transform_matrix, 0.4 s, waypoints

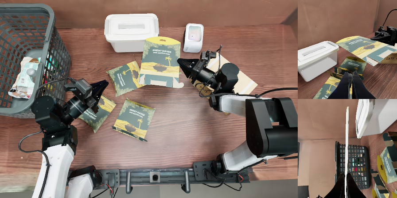R 414 -124 191, 63 78 -2, -4 0 -100, 1. L 309 157 259, 67 -74 -8, -74 -67 -4, 0. Camera 60 29 792, 33 -3 -94, -8 -100 0
right matrix: 0.779 -0.037 0.626 0.414 -0.626 -0.001 0.780 -0.124 -0.029 -0.999 -0.024 0.191; gripper: 0.001
left matrix: 0.020 -0.739 0.673 0.309 -0.084 -0.672 -0.735 0.157 0.996 -0.041 -0.075 0.259; gripper: 0.000

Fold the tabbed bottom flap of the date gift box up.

right matrix: 0.951 -0.023 0.309 0.420 -0.309 -0.010 0.951 -0.094 -0.018 -1.000 -0.017 0.196; gripper: 0.000
left matrix: 0.041 -0.815 0.578 0.308 -0.029 -0.579 -0.815 0.115 0.999 0.017 -0.047 0.223
